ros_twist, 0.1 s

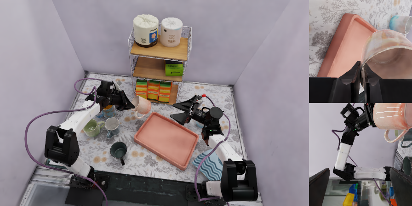R 319 -99 286, 41 91 3, -1 4 -100, 90. L 383 129 181, 48 -62 -62, 11 -66 74, 5. Camera -115 -27 968, 56 4 -83, 10 -99 3

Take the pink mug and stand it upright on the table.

right_twist: {linear: {x: 0.002, y: -0.045, z: -0.002}, angular: {x: 0.00, y: 0.00, z: 0.00}}
right_gripper: {position: 0.090}
left_twist: {linear: {x: 0.094, y: 0.126, z: -0.096}, angular: {x: 1.59, y: 0.38, z: 0.26}}
left_gripper: {position: 0.000}
